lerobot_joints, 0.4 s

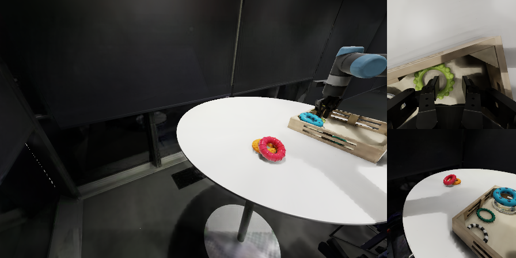R joints -224 -59 89 -120 -90 -27, 567 -359 30, 0 -1 -100, -29 -96 1, 36. Camera 278 551 364, 76 -43 -50, -50 -87 -2
{"j1.pos": -223.8, "j2.pos": -59.2, "j3.pos": 89.1, "j4.pos": -120.0, "j5.pos": -90.2, "j6.pos": -27.0, "grip.pos": 42}

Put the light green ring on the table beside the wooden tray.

{"j1.pos": -223.7, "j2.pos": -58.8, "j3.pos": 89.5, "j4.pos": -120.7, "j5.pos": -90.2, "j6.pos": -26.9, "grip.pos": 43}
